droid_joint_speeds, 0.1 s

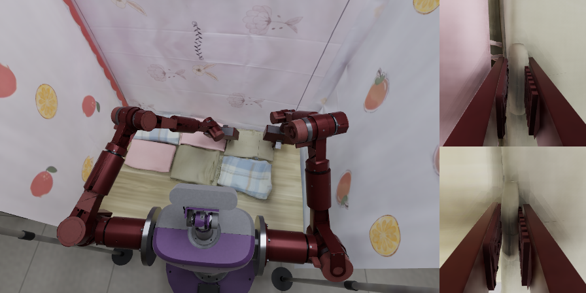R joints -129 -103 104 -95 3 -37 20, 548 -302 41, 1 5 -100, 8 100 5, 9. L joints 163 -106 -118 -66 -142 18 -44, 570 -50 41, 26 -32 -91, -17 -94 29, 9. Camera -89 -45 1228, 45 3 -89, 8 -100 1

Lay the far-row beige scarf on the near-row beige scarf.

[0.35, -0.02, 0.10, -0.11, 0.10, -0.21, 0.03, 1.00, -0.34, 0.11, -0.13, -0.26, -0.06, 0.10, 0.02, 1.00]
